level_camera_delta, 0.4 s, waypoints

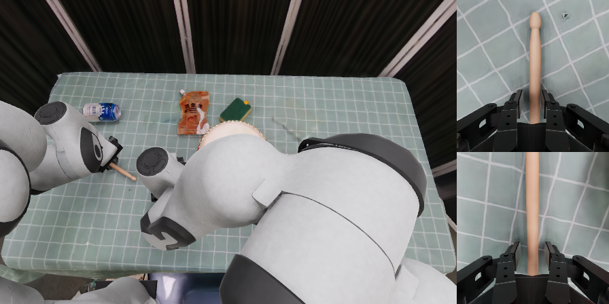R -149 836 170, 1 100 -5, 99 0 17, 34. L -386 834 298, 0 100 0, -52 0 -86, 25. Camera 856, 1 93 37, 100 -1 0

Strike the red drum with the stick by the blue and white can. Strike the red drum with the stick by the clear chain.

R499499500500499499467 L500500498500500500475
